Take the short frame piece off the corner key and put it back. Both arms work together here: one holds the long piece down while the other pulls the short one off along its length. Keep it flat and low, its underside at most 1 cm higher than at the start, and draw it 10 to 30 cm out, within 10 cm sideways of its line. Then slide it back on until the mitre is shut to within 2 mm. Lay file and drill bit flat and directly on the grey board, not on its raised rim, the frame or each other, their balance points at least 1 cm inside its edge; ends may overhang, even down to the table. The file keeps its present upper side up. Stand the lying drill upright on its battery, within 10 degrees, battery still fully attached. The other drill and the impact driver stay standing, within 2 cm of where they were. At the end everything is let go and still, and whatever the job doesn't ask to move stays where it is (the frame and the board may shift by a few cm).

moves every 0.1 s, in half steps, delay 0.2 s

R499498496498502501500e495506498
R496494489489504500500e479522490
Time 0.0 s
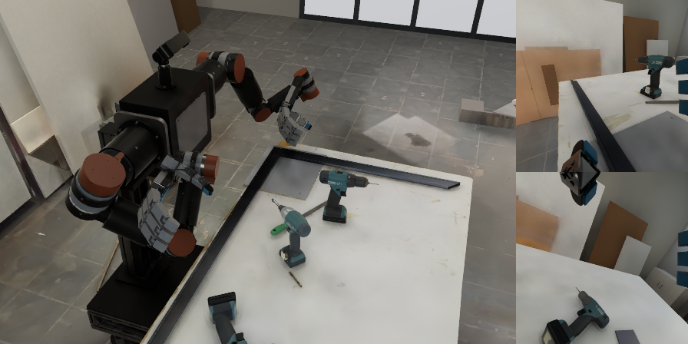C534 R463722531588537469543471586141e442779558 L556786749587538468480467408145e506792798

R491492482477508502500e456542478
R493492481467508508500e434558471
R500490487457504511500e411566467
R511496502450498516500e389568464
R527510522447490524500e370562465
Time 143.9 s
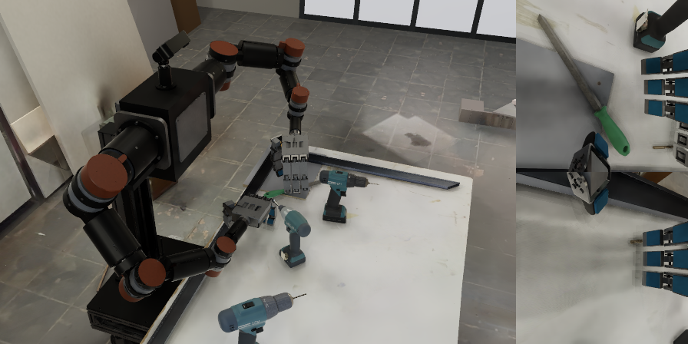C534 R491818623494600505417498444074e423783527 L532806680507600506546503411075e536737795

R493498481
R493496481
R490494478
R489494476
R488492474
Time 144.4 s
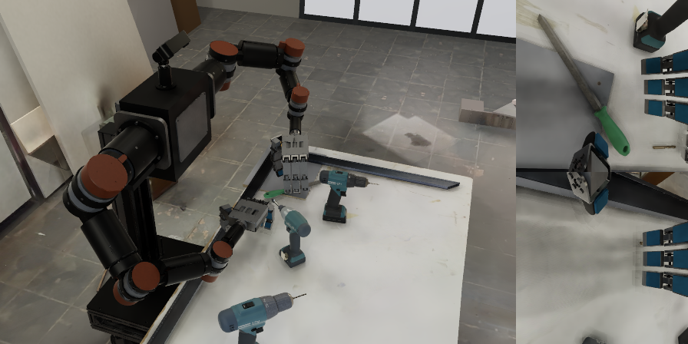C534 R489818617494600506417498444074e420782523 L532806680507600506546503411075e536737795

R490492474
R491494476
R489492476
R491494480
R492492479
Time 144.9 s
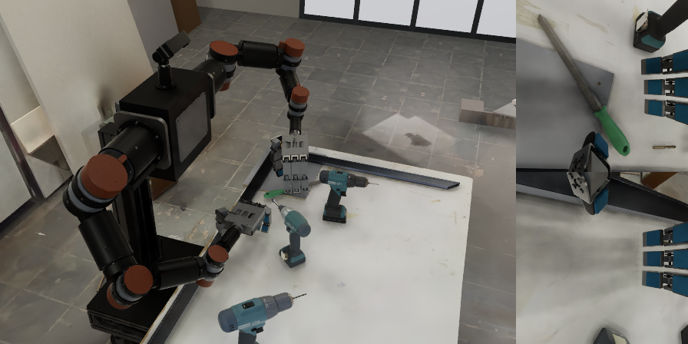C534 R486816611494600506417498444074e417780518 L532806680507600506546503411075e536737795

R492486477
R492486477
R492486477
R492486477
R492486477
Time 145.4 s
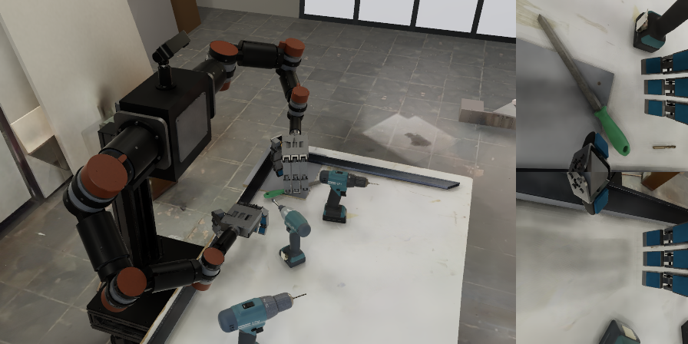C534 R483813604494600506417498444074e413778513 L532806680507600506546503411075e536737795

R492486477
R493488481
R482464458
R473440431
R473434420
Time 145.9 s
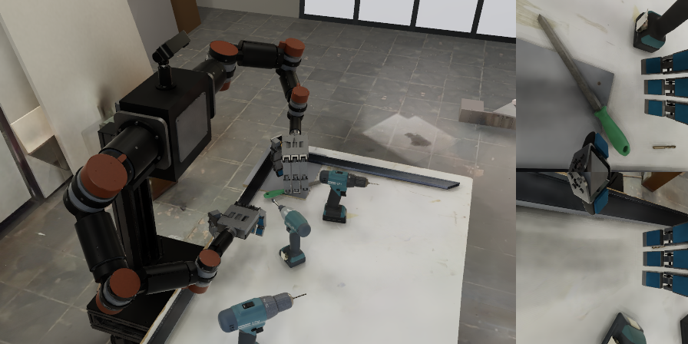C534 R480808598493600506417498444074e409774509 L532806680507600506546503411075e536737795

R471434421
R483464455
R498492488
hold
hold
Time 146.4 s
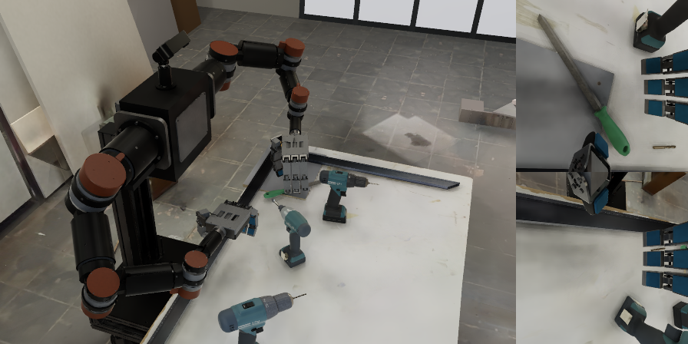C534 R474795583494600506417498445074e400765499 L532806680507600506546503411075e536738794

L497502486498504501500e503506486
L486504450495516498500e507526455
L467508410490528497500e508552418
L445516386487534500500e498572390
L424524379489536504500e484580374
L408530389493534509500e468578371
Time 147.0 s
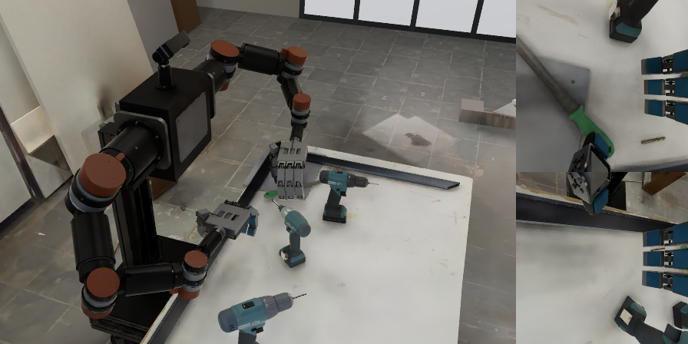C534 R474795583494600506417498444074e400765499 L527807667509600500531497405075e536745782

L403530410496530512500e457568384
L413526436500522513500e456552410
L442516464501514508500e469530445
L477504485499506503500e488510479
L496500495
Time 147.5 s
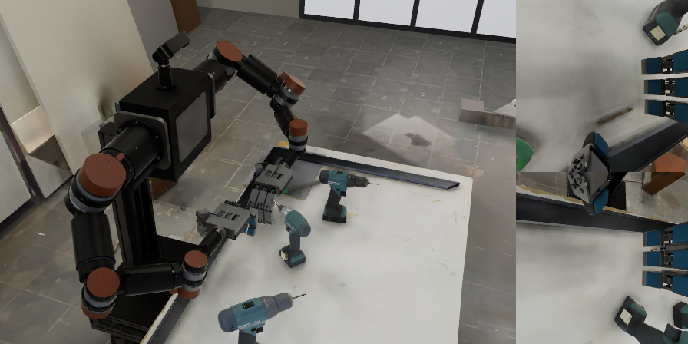C534 R474795583494600506417498444074e400765499 L505814644499600495506495400075e529762755

hold
hold
hold
L501506502e497502499
L503518501e493508492
L503522501501502502500e490510489
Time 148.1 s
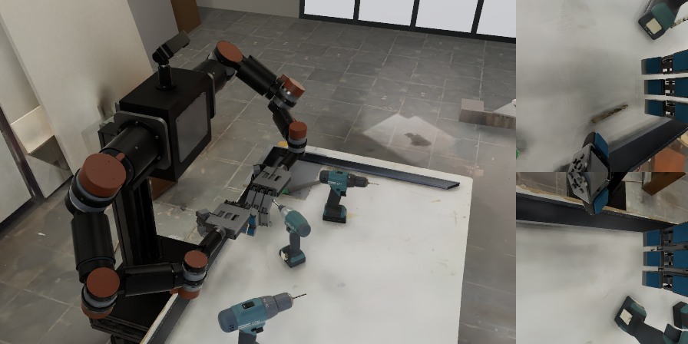C534 R474795583494600506417498444074e400765499 L503815642499600495504495400075e527763752

L500510500e493506492
hold
hold
hold
hold
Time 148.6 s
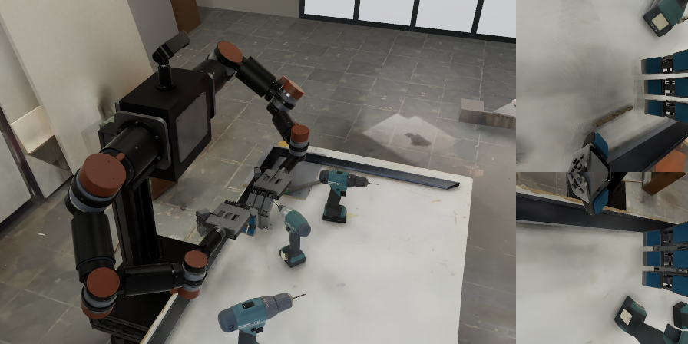C534 R474795583494600506417498444074e400765499 L504818643498600495503495400075e526764751

L500502500500500500517
L500504500500500500517
L500506500500500500508
L500506500
hold
L500502500
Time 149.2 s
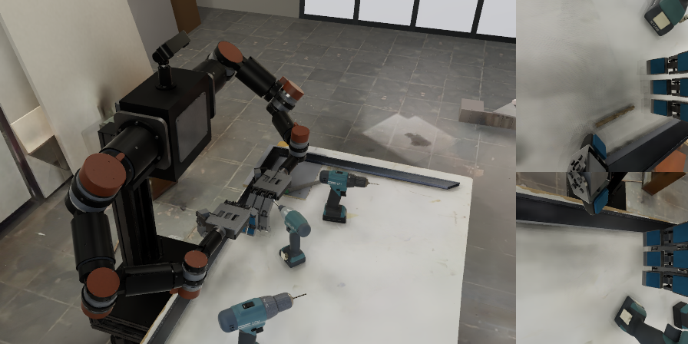C534 R474795583494600506417498444074e400765499 L504819643498600495503495400090e525765750

L500504500
L500506500
L500506500
hold
L500504500
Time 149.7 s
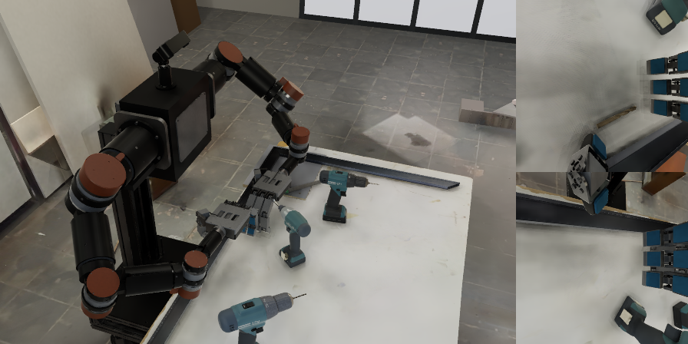C534 R474795583494600506417498444074e400765499 L504820643498600495503495400090e525765750

L500504500
L500504500
hold
L499502498500500500493
L499502496499500498493
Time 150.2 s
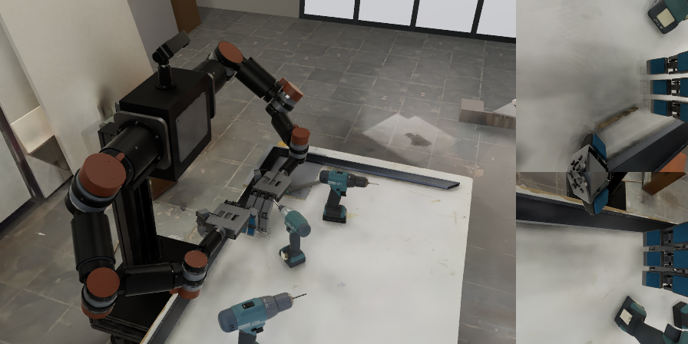C534 R474795583494600506417498444074e400765499 L504820643498600495503495400090e525766750

hold
L499502498500500500494
L499504496500500500494
hold
L500502500
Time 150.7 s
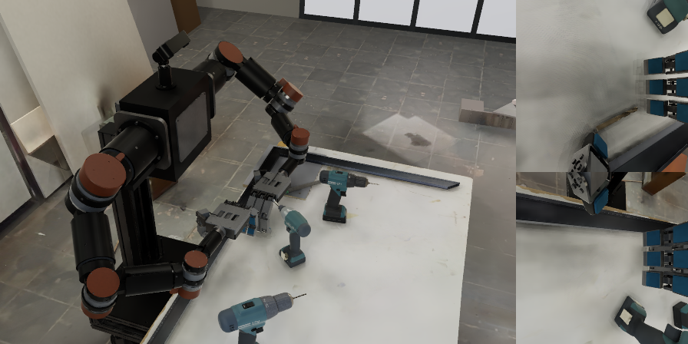C534 R474795583494600506417498444074e400765499 L504821642499600495503495400078e524766749

L500504500
L500504500
L500504500
L500506500
L500504500
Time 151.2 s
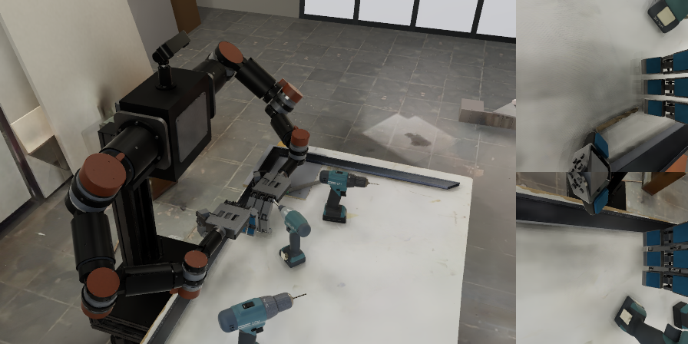C534 R474795583494600506417498444074e400765499 L503822642499600494503495400075e524766749

L500500500
hold
L501500502
hold
hold
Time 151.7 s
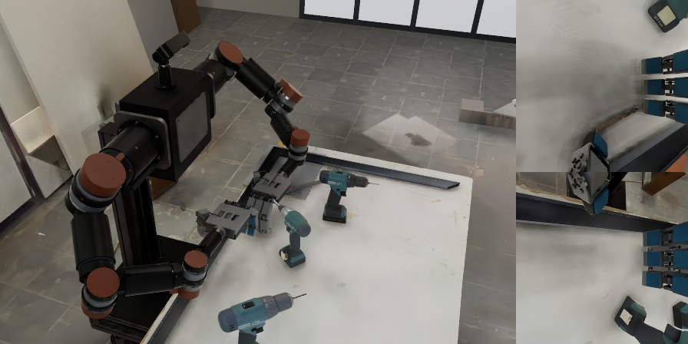C534 R474795583494600506417498444074e400765499 L503822642498600494503494400075e524766749

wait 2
L502500499
L504500499
L504500499
L502500499501500502495
L502500499501500502495
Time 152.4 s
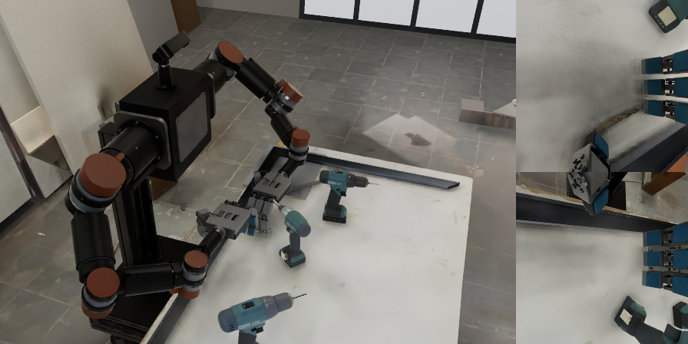C534 R474795583494600506417498444074e400765499 L504822642498600495503495400075e524766748

hold
hold
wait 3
L500502500500500500494
L499504498500500500494
hold
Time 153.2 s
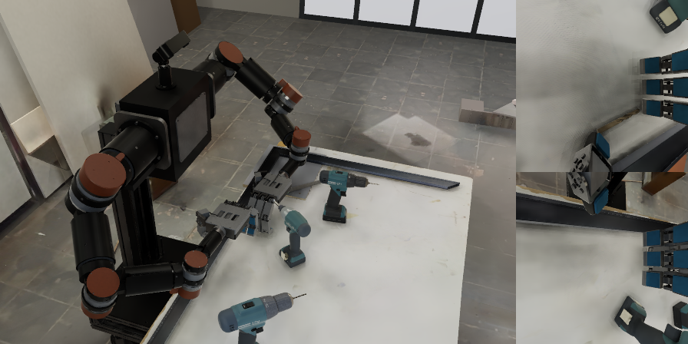C534 R474795583494600506417498444074e400765499 L504822642498600495503495400070e524766748

hold
hold
hold
hold
hold
hold
hold
L500500500
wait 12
L500502500500500500492
L500502500500500500492
hold
hold
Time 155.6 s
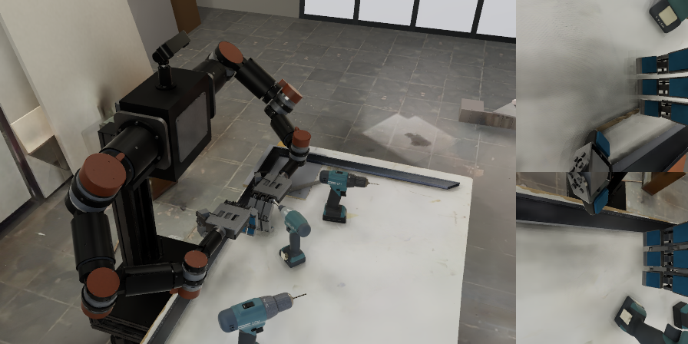C534 R474795583494600506417498444074e400765499 L504822641497600495503495400058e523766747

hold
hold
hold
L500502500500500500496
hold
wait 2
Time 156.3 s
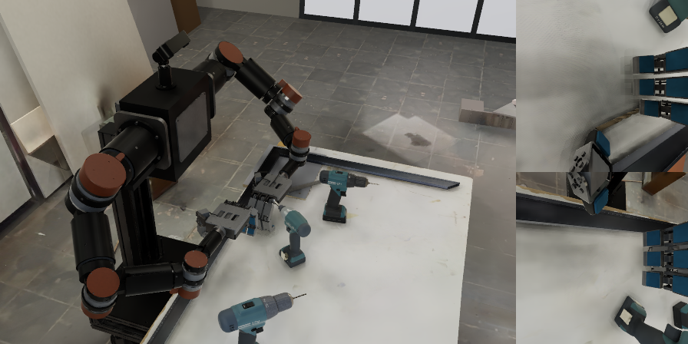C534 R474795583494600506417498444074e400765499 L504822641497600495503495400053e523766747

hold
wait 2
L501500502500500500492
L501500502500500500492
hold
hold
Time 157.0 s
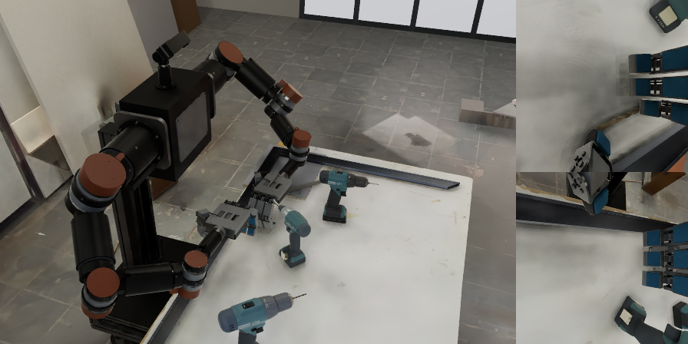C534 R474795583494600506417498444074e400765499 L504822641497600495503495400045e523766747

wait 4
L500502500
L500500500
hold
L500498500
hold
hold
hold
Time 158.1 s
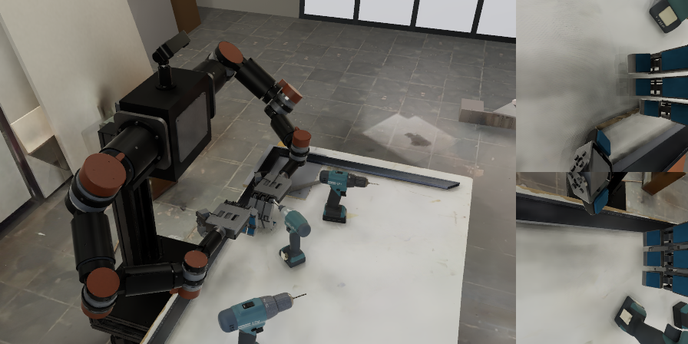C534 R474795583494600506417498444074e400765499 L504822641497600495503495400044e523766748

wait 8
L500498500
L500494500
L500492500
L502476506
L503460509
L509450518
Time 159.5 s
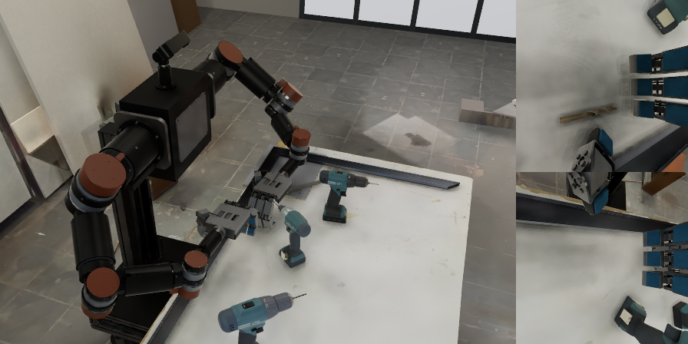C534 R474795583494600506417498444074e400765499 L504820641497600495504495400042e524765748

L500500500
L500500500
L498484505
L503494503
hold
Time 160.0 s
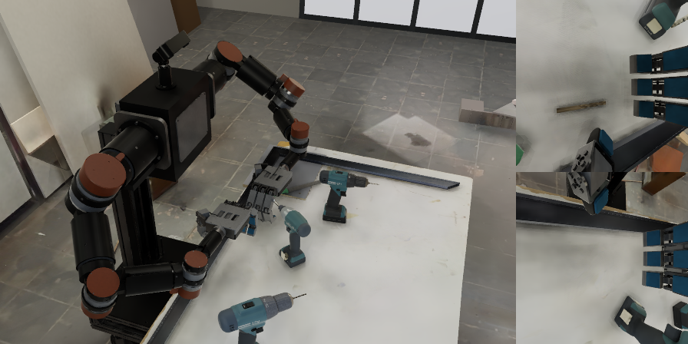C534 R474795583494600506417498444074e400765499 L504814643497600495504495400042e527763752

hold
L498506490498496501513
L499512481496494500513
L498516477495494498507
L498510484
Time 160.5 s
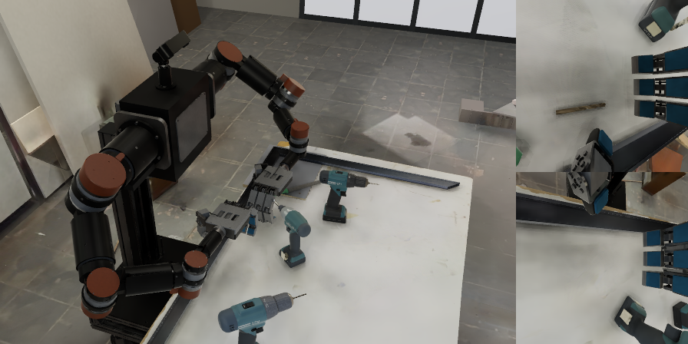C534 R474795583494600506417498444074e400765499 L505814642498600494505494400049e527763752

L499510485497496499511
L499514481495494498511
L498514482496494500506
L498514490
L499514496
